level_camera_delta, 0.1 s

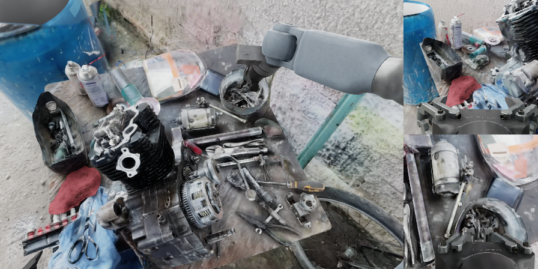R 136 764 605, -19 94 28, 3 -28 96, 16. L -398 666 95, 18 59 79, 98 -2 -20, 103. Camera 901, 0 87 49, 100 0 0

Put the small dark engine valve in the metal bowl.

R517503542508502498484
